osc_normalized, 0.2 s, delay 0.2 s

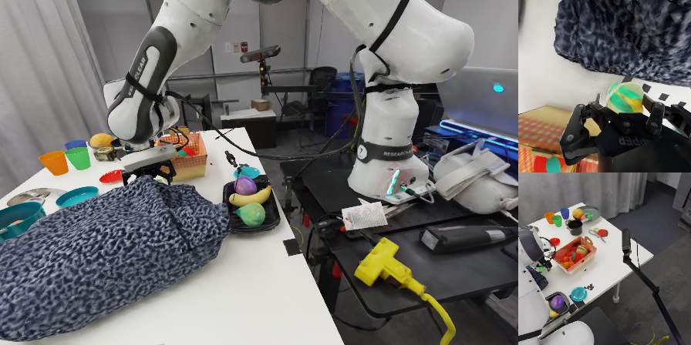R 634 -196 16, -2 -2 -100, 91 41 -2, 89. Camera 412 474 418, -16 -86 -48, -98 20 -3

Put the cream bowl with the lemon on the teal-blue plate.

[-0.005, -0.002, 0.003, 0.000, 0.000, 0.000, -1.00]
